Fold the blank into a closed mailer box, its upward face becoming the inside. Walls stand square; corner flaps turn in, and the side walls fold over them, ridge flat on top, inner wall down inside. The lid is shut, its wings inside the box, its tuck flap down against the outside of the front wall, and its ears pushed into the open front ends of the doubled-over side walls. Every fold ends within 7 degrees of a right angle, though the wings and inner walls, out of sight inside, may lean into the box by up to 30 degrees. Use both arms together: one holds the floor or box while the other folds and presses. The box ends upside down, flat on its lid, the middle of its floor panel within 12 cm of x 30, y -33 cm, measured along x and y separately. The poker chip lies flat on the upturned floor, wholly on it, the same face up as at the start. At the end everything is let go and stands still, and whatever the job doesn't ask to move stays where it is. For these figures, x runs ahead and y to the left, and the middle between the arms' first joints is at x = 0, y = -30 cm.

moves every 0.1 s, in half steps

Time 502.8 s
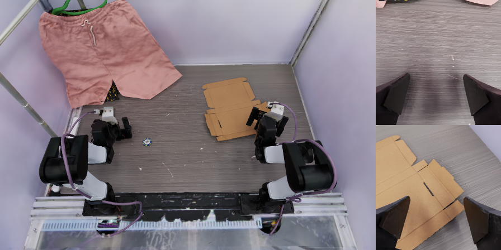C561 R590716387536525590593501463090 L425729383502545589600493501090

L500480500500500500460
L500462500500500500460
L502430502500500500466
L504402509504500499493
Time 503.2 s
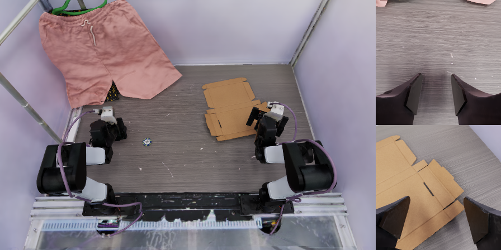C561 R590716387536525590593501463090 L425725381502546589600493502048

L525408513501500496500
L545432512495500493500
L574472504485500487500
L586492499482496483500
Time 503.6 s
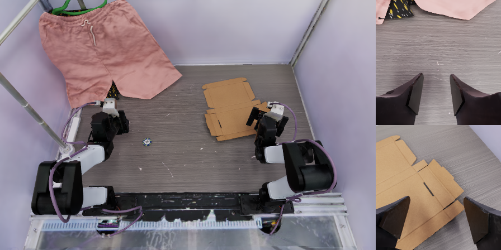C561 R590716387536525590593501463090 L433715383506547588600491499046

L588492503484492481500
L587486509488490480500
L585484516490488480500
L585484516489488478500
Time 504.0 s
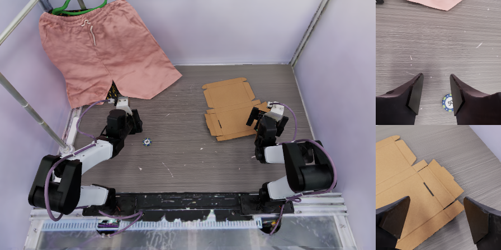C561 R590716387536525590593501463090 L448716382510554584599484499046

L564484516492488481500
L566482515494488481500
L573482516494488481500
L589480515492490479500
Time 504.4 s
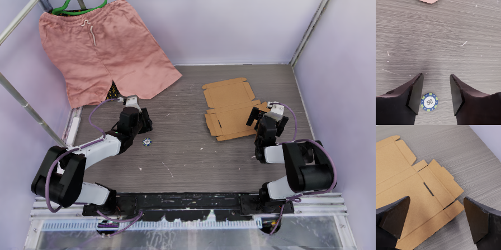C561 R590716387536525590593501463090 L459717382512558581597477502046

L574480516495492483500
L573478516495490483500
L574482516492490481500
L591482515492490479500
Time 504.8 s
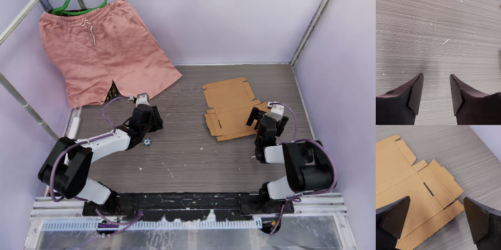C561 R590716387536525590593501463090 L471716383515561578596471504046

L576482514495492483500
L574482512493490483500
L576482514492490481500
L593482514490492480500
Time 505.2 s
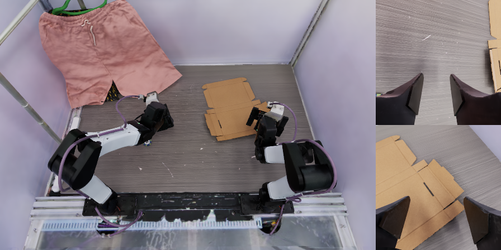C561 R590716387536525590593501463090 L482716384518564575593465507046

L578482511493492483500
L577484509493492483500
L579486509493492483500
L594484512490492482500
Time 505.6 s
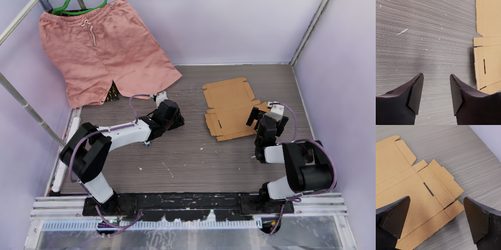C561 R590716387536525590593501463090 L494716384522566572591459510046

L580484511493494483500
L579484509493492483500
L579486509490492482500
L594484510490494482500
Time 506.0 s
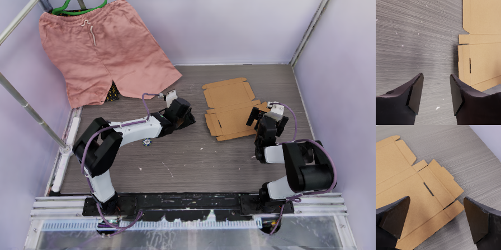C561 R590716387536525590593501463090 L506716385525568569588454513046

L575486508493494485500
L566486503491496485500
L557486501491494485500
L560484504493496485500
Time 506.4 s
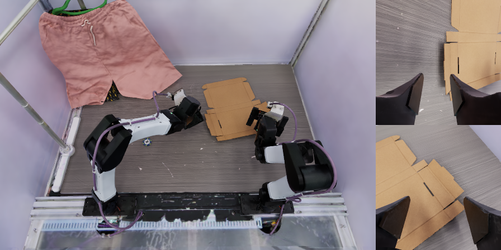C561 R590716387536525590593501463090 L515717386527569567585450517046

L555486501493498487500
L547494499494500491500
L539498501496498491500
L535500501496498493500
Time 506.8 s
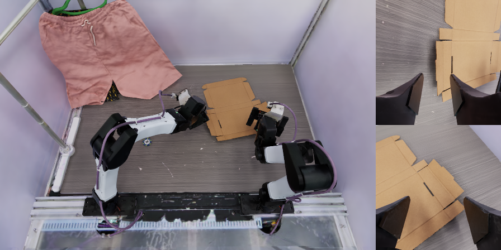C561 R590716387536525590593501463090 L520718386528570565583448519046

L533498500498500492500
L529494504500500492500
L525494505500500492500
L526494507502500491500
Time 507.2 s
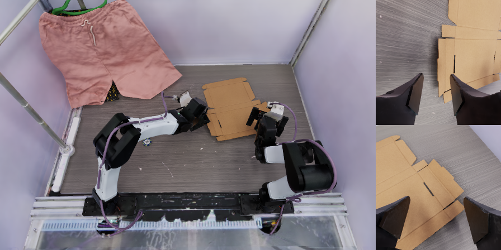C561 R590716387536525590593501463090 L520721386528571564584449520046

L526496507502500491500
L526490507504500491500
L526486507504500491500
L524482506504502491500
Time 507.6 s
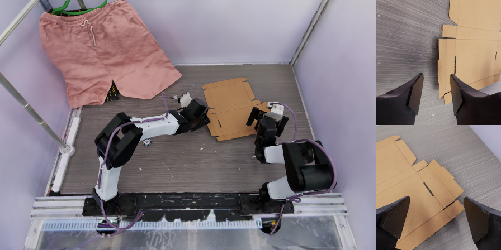C561 R590716387536525590593501463090 L521722386528571564583449520046

L522484506502502491500
L521484504503500493500
L519486504503500493500
L519486504503500493500
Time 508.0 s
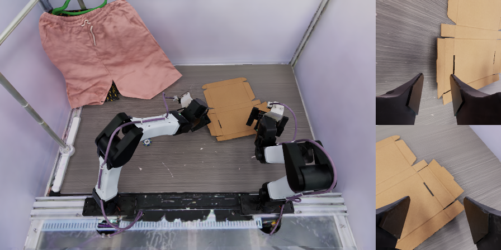C561 R590716387536525590593501463090 L522722386529571564583448520046

L516484507503500493500
L511486506
L505490505
hold
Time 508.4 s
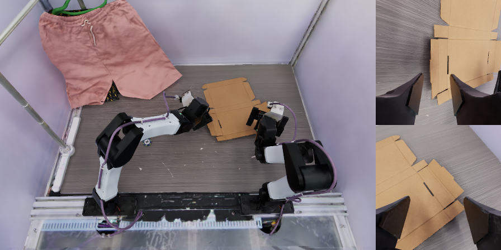C561 R590716387536525590593501463090 L524720387531569565581445520046

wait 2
L506514501
L513526504
L513526504
L515530503
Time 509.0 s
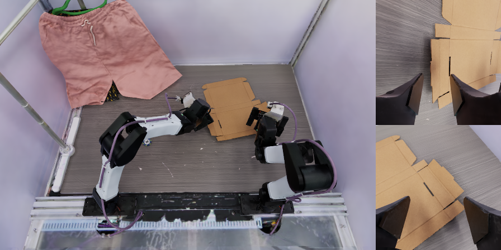C561 R590716387536525590593501463090 L525723387531570564582446520046

L515522503
L517516505
L515514505
L511512504
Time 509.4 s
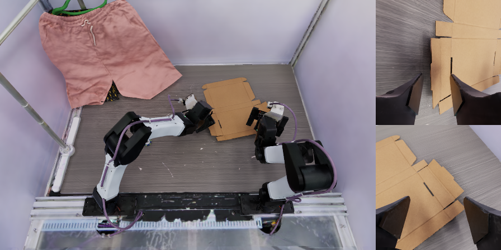C561 R590716387536525590593501463090 L527727387531570564582446520046

L509510506
L509512506
L511512506
L507510503
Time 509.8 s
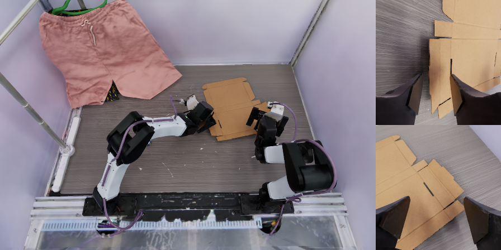C561 R590716387536525590593501463090 L529729388532570564581445520046

L502506502
hold
L496502501
L496504501
L496504501
L496504501
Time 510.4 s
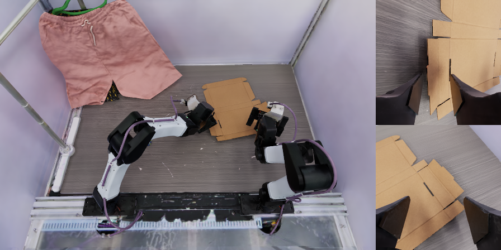C561 R590716387536525590593501463090 L530729388532569565581445519046

L496504501
L496504501
L496504501
hold
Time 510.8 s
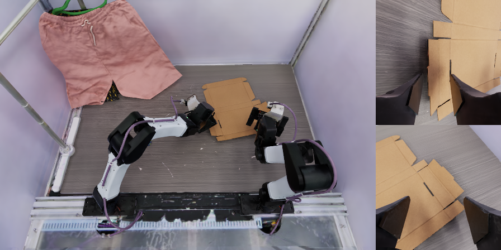C561 R590716387536525590593501463090 L529729388531569565581445520046

L500508500500498502460
L502512500500498502460
L504512499500500502468
L504506499
